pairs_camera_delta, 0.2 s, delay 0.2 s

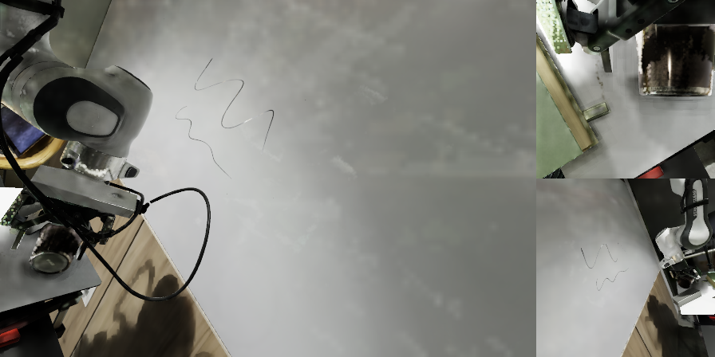R -391 134 465, -48 88 6, 73 36 58, 89. Camera 510, 53 -81 -25

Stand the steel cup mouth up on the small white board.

position x=+10 y=-3 z=+6 rotation rx=-18.0 ry=-6.4 rz=-15.5
